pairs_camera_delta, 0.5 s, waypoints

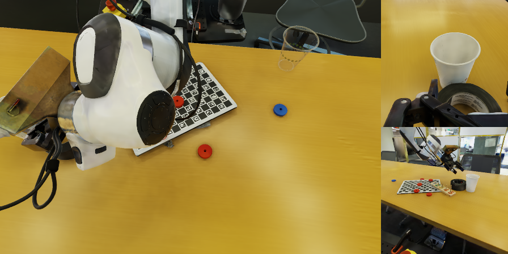R -320 -27 479, -82 -5 57, 34 -85 42, 84. Camera 543, 1 -45 -90

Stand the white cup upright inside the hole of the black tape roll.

position x=-25 y=+25 z=+39 rotation rx=-0.3 ry=-0.1 rz=-0.7 grip=+1
